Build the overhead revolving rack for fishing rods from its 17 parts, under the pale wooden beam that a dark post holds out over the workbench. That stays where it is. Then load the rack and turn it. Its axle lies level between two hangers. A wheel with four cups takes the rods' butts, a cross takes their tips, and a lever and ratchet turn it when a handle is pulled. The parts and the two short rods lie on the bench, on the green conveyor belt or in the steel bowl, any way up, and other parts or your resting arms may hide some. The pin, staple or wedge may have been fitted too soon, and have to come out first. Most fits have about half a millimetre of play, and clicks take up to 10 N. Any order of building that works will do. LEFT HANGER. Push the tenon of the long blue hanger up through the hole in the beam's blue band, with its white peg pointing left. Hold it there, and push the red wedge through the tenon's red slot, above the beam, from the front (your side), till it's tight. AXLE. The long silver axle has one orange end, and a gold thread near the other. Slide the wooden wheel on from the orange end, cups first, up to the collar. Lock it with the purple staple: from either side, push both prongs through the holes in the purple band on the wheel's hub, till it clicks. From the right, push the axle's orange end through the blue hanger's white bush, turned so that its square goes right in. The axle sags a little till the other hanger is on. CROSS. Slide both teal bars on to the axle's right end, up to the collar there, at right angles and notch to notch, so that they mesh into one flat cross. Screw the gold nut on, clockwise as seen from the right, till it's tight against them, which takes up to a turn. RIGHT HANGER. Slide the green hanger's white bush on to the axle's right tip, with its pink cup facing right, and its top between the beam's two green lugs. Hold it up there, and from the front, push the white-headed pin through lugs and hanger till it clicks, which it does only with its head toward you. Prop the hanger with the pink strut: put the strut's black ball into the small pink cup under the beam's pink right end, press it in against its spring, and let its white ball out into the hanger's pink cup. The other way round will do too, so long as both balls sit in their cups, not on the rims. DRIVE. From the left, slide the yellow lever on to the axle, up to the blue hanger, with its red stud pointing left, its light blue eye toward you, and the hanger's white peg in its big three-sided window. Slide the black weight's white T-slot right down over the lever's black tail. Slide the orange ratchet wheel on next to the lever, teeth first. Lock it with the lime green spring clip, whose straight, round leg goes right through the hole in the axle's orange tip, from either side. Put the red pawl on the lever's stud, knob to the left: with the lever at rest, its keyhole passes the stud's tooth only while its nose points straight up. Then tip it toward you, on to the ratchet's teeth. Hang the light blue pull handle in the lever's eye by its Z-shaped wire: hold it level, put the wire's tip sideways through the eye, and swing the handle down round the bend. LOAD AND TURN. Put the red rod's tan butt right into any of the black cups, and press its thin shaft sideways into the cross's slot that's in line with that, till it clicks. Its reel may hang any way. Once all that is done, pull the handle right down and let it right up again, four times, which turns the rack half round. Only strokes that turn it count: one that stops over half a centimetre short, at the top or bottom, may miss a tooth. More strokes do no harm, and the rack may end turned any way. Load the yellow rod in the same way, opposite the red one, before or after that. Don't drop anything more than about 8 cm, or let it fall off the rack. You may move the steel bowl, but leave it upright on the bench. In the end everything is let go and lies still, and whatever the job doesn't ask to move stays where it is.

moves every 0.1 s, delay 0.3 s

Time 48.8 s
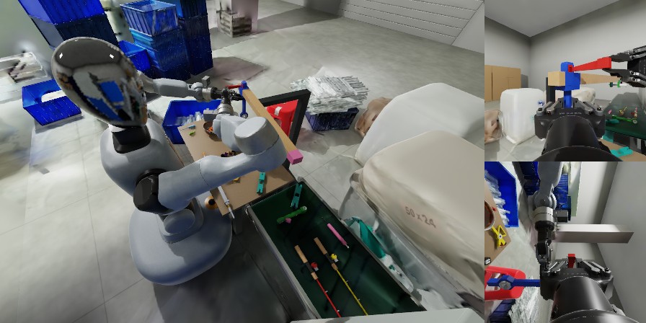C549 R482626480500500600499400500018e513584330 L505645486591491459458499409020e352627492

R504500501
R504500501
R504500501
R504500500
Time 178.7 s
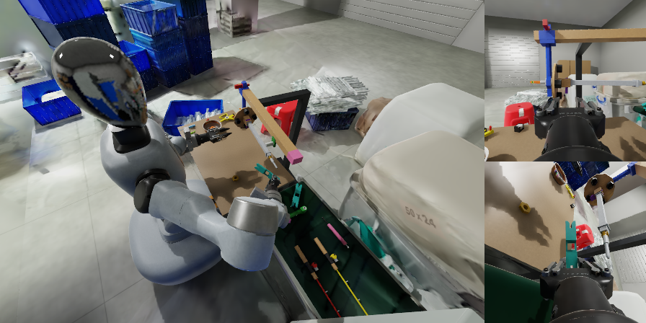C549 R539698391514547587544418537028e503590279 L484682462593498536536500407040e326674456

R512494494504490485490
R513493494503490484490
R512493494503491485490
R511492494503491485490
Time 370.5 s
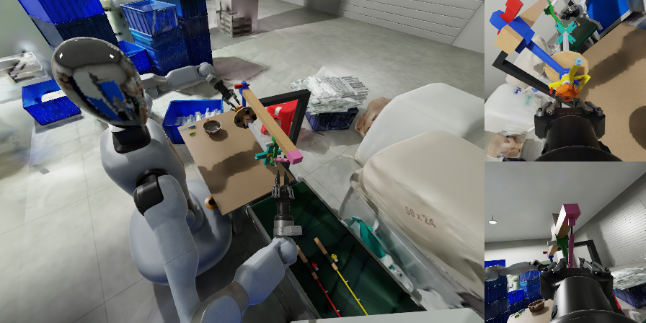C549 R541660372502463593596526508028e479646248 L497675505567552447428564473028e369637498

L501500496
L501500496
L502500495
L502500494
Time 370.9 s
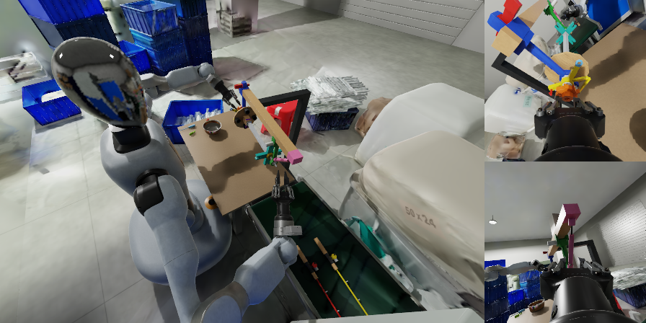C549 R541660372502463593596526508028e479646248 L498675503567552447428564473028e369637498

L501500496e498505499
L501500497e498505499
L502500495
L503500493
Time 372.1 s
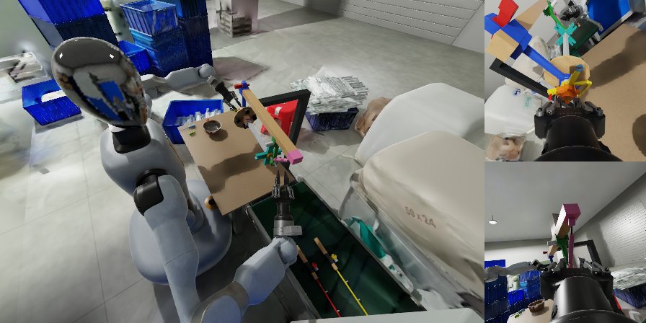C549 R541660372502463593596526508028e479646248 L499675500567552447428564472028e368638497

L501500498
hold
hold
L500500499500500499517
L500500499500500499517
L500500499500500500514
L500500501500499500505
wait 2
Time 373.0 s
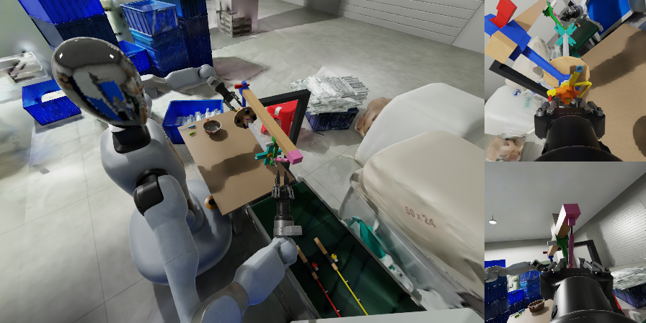C549 R541660372502463593596526508028e479646248 L500675499567552447429564473041e368638497

L499500502
L496498504
L494496506
L496496505
L496494505
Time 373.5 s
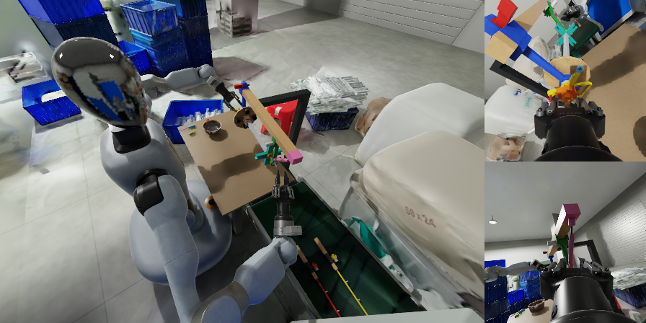C549 R541660372502463593596526508028e479646248 L500675499567552447429565472044e368638497

L495494505
L496494506
L487488511500500500490
L478481518500500500490
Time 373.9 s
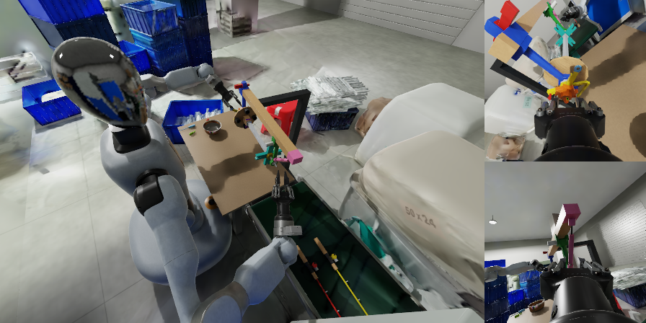C549 R541660372502463593596526508028e479646248 L497674501567552447428564472044e366638497

L485485517501499499493
L496494507
hold
hold
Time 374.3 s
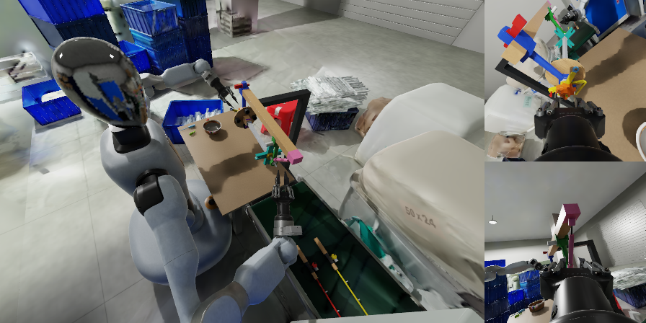C549 R541660372502463593596526508028e479646248 L491669505567552447428564473035e364636497

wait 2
L500500497498500499500e498500499
L498500494495498498500e492500498
L494502490491495498500e483498495
L490501486486493498500e474496491
L487502482482490498500e469492488
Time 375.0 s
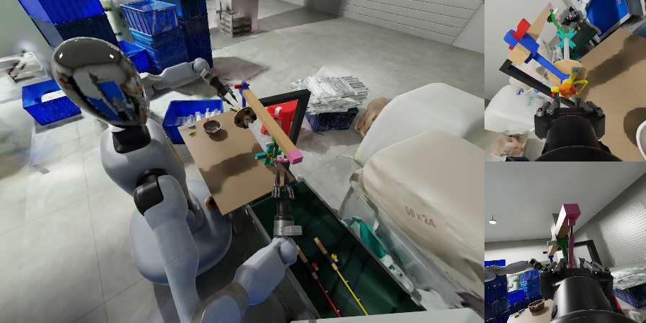C549 R541660372502463593596526508028e479646248 L491668505568550447430565471035e362636496

L484504483479487499500e464486485
L481505486476484500500e462479482
L480508491474480502500e463473479
L478513498474477504500e466464477
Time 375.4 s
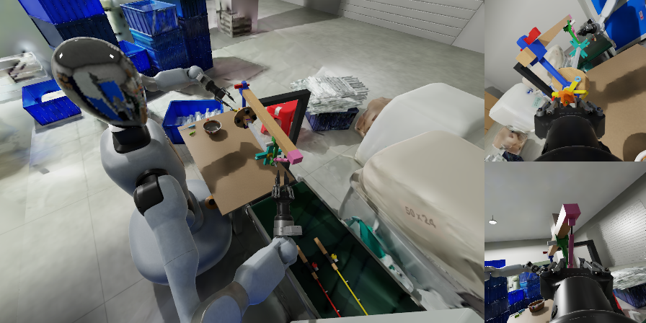C549 R541660372502463593596526508028e479646248 L488666501578534447438559448035e352633492

L475519503474474507500e472454476
L470530509474470512500e480447475
L463541512475468515500e489442475
L454552512477467518500e500440477
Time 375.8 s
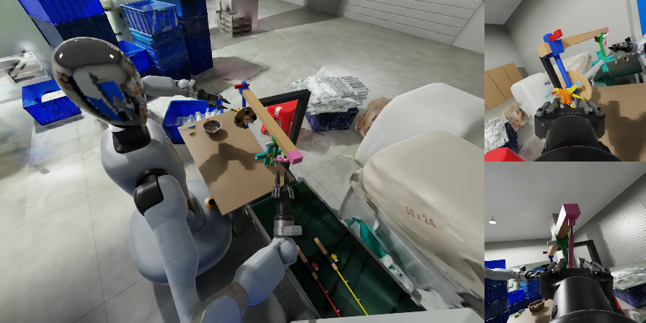C549 R541660372502463593596526508028e479646248 L480668501592518466462533414035e338621484

L444560509479467522500e509440479
L433563503481468524500e518442481
L425561496484469525500e526446483
L419557488487472527500e531451486
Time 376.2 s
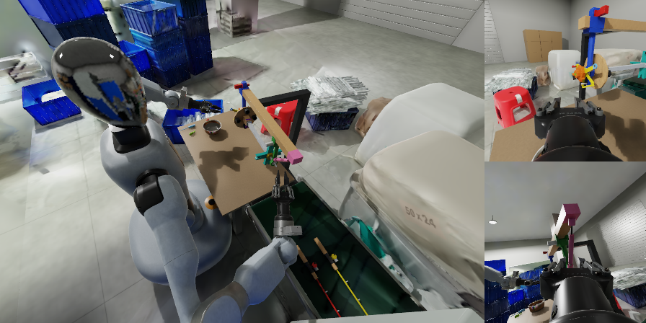C549 R541660372502463593596526508028e479646248 L464684510595532506507496400035e335598474

L419548481489475526500e533458488
L425537479492479523500e532467491
L435527478493484520500e528475493
L450517481495488515500e522482494
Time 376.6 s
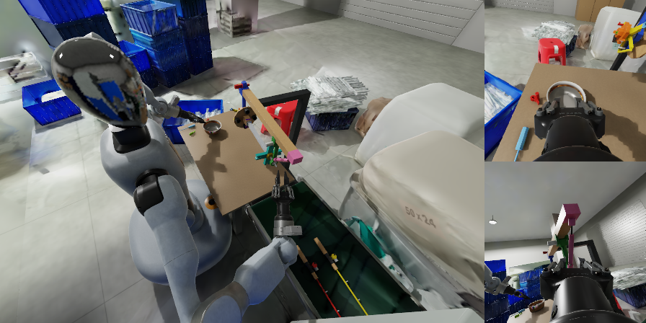C549 R541660372502463593596526508028e479646248 L437705511572562532549487414035e343579468

L470508488498493509500e514490497
L488504493499498504500e506496499
L497501498
hold
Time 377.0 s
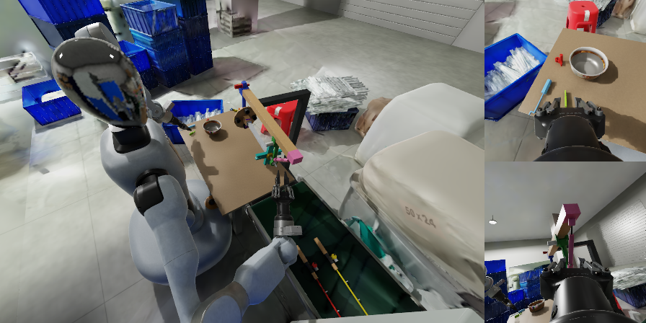C549 R541660372502463593596526508028e479646248 L409716504540582540573498431035e354568464

hold
hold
L500506501500500500485
L502512502500500500485
L503512502500500500490
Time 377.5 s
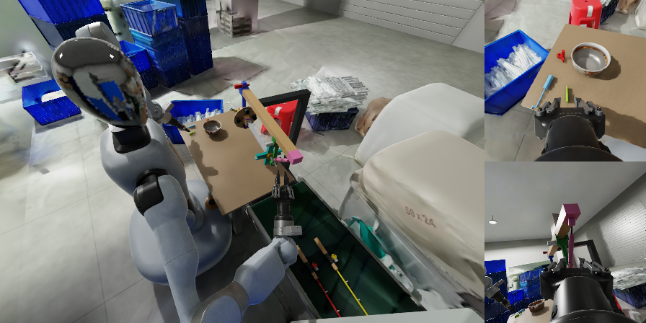C549 R541660372502463593596526508028e479646248 L407717503538583540573499432035e355567465

L504511503
L504513504
L503512503
L503509503
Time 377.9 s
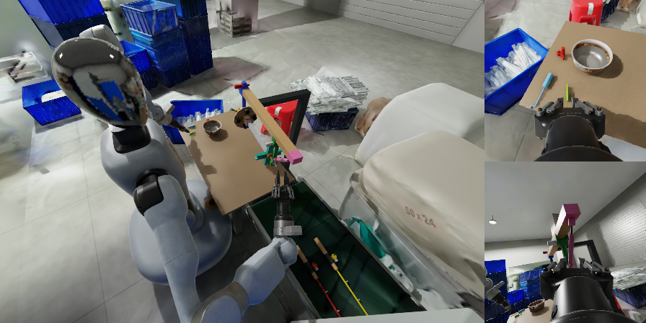C549 R541660372502463593596526508028e479646248 L407721503538583540573499432021e355571468

L503508503
L503509502
L502509502
L502505502
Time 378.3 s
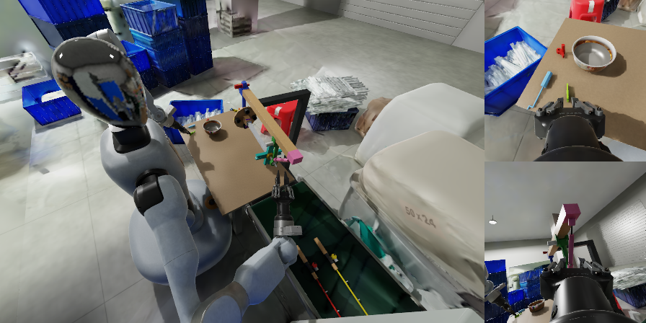C549 R541660372502463593596526508028e479646248 L408725504538583540573499432021e354575472

L501501502
L501500501500500500479
L501501500500500500479
L501500501500500500489
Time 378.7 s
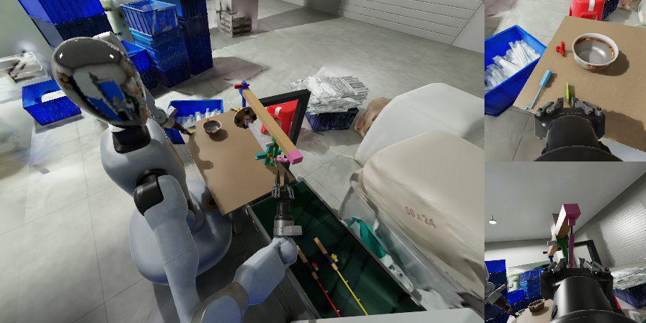C549 R541660372502463593596526508028e479646248 L409727505538583540573499432021e354578475

hold
hold
hold
L500496500
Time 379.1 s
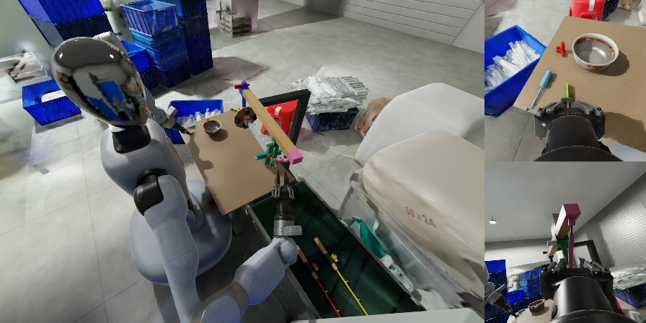C549 R541660372502463593596526508028e479646248 L409727505538583540573499432005e354578474

L500491500
L500474500
L500461500
L500473501
L500491500
L499500498
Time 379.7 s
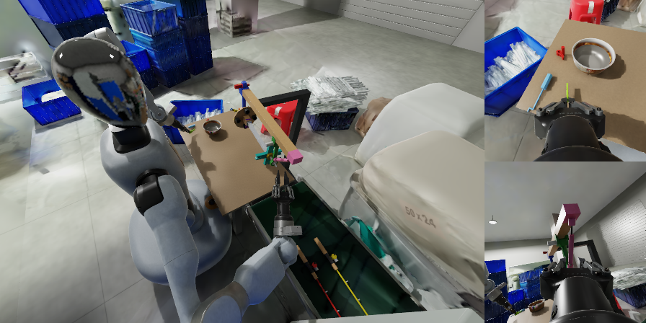C549 R541660372502463593596526508028e479646248 L409721505538584540573499432005e354573470

hold
hold
hold
L502498502e501498499
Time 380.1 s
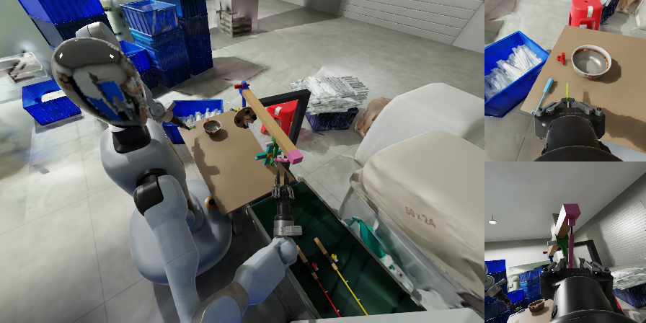C549 R541660372502463593596526508028e479646248 L409716505538583540573499432005e355567464

L508493509500502500496e504496497
L518486519501505501496e509491495
L527478528503507502496e515488494
L539470530503508502496e519485492
L551462527502509501496e523484490
L564456521501511500496e526483489
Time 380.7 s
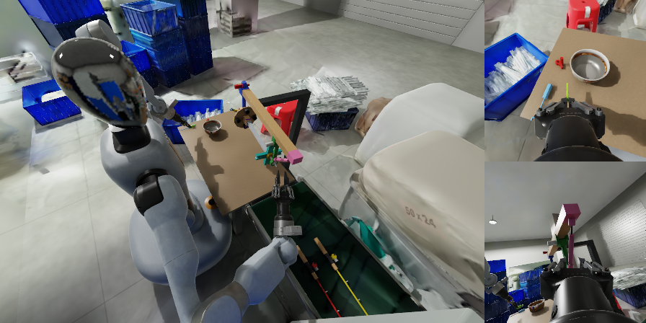C549 R541660372502463593596526508028e479646248 L414713509539584538570500429005e357565463

L573453511499513500496e528484489
L580452499498513499496e529486489
L583452486497513499496e530487489
L581456472496514499496e529489490
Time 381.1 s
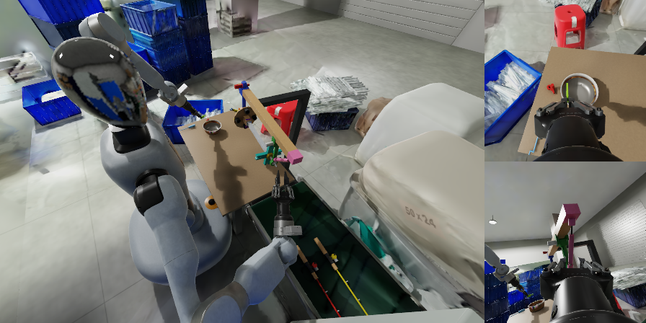C549 R541660372502463593596526508028e479646248 L435698517542585532561500420005e366559459

L574461464496513498496e526491491
L561469462495511498496e522494492
L546477467496509499496e517496495
L528486480498505500496e511498497
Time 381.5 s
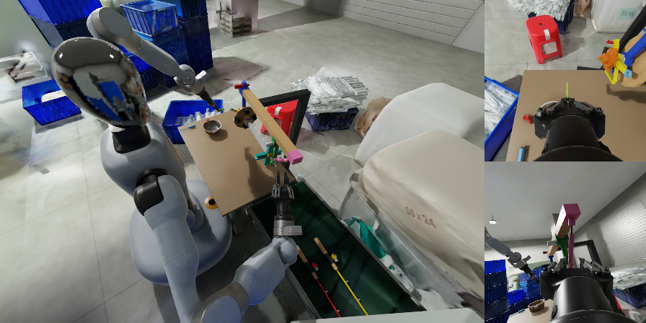C549 R541660372502463593596526508028e479646248 L466681509547586518546494411005e377553454

L512494492e505499499
L503499499
hold
hold
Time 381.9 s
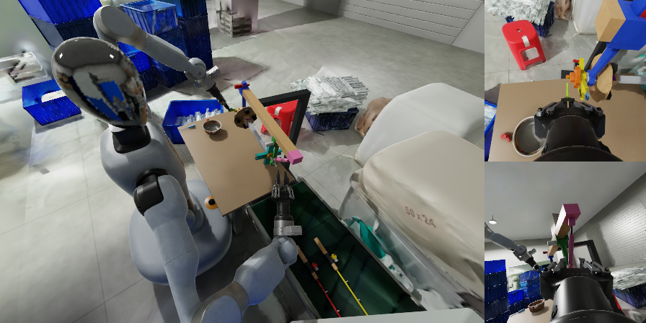C549 R541660372502463593596526508028e479646248 L482673497550586509536489407005e383552452

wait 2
L502500500
L504500500
L505500501
L505500501
L505500501
L505500500
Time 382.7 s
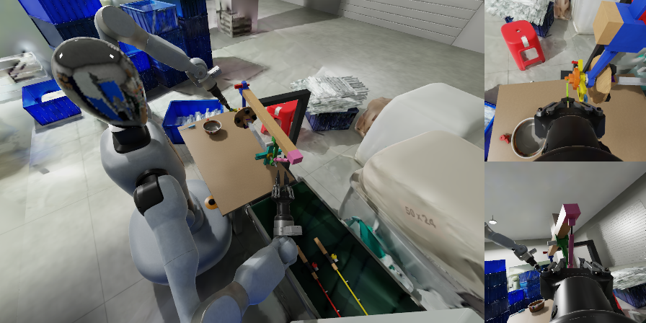C549 R541660372502463593596526508028e479646248 L483673497550586509536489407005e385552452

L503500500
hold
hold
hold
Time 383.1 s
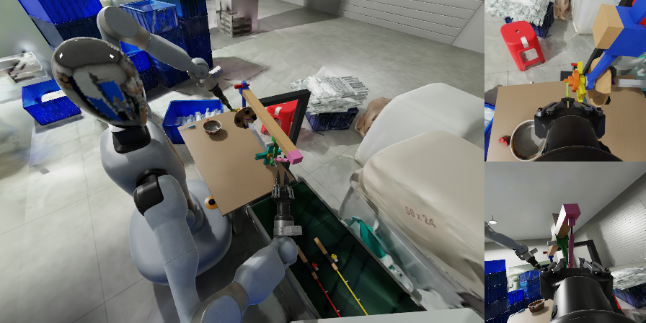C549 R541660372502463593596526508028e479646248 L485673497550586509536489407005e386552453

L501500501
L502500501
L502500501
L502500501
L502500501
L503500501
L503500501
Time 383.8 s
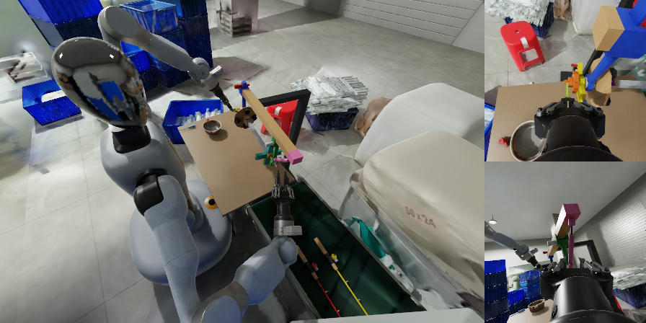C549 R541660372502463593596526508028e479646248 L486673498550586509536489407005e387552453

L502500501
L503500501
L504500502
L504500502
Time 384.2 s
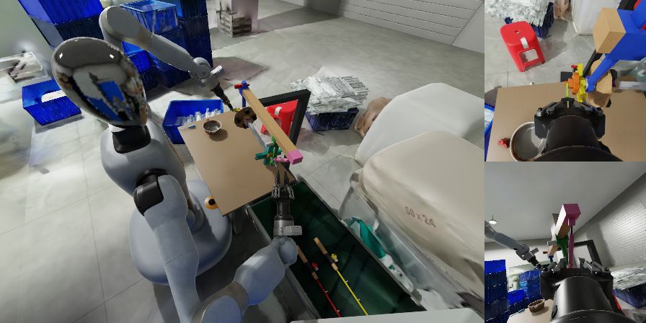C549 R541660372502463593596526508028e479646248 L487673498550586509536489407005e388552454

L503500502e499503505
L503500502e499503505
L504500502
L504501503
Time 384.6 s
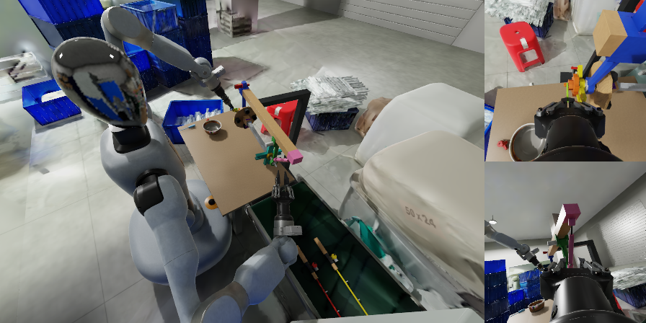C549 R541660372502463593596526508028e479646248 L488673498549586509536489407005e389553454

L504501503
L504500502
L504500502
L504500502
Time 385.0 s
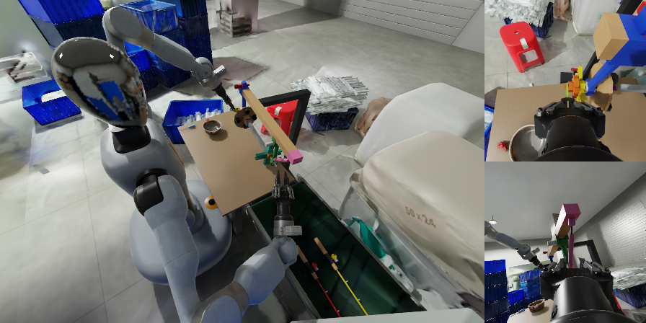C549 R541660372502463593596526508028e479646248 L489673499549586509536489407005e389553455

L504500502
L504500502
L503500502
L503500502
